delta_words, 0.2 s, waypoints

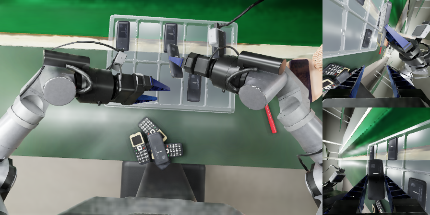R 47 724 188, -67 60 43, 68 73 4, 47. L -2 688 78, 84 54 1, 51 -80 31, 69. Camera 854, 0 100 5, 100 0 0

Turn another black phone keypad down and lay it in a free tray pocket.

R right 25 down 27 away 33 tipaway 5 cw 3 tipright 17 close 17 L right 10 down 22 near 54 tipnear 6 cw 4 tipleft 16 open 1
